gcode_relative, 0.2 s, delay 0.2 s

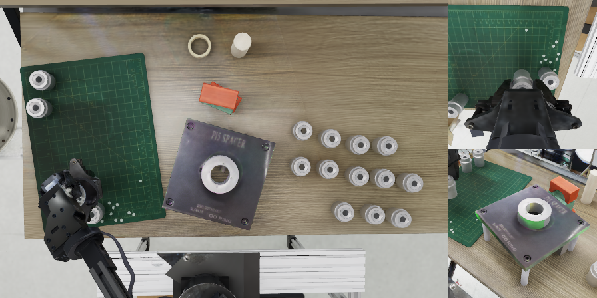R 214 188 87, -2 -2 -100, -99 -12 3, 30. Camera 311 2 866, -5 -5 -100, -1 -100 5

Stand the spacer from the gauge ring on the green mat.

G91 G1 X2.8 Y2.9 Z-4.1 A-0.2 B0.2 C0.0 S0.0
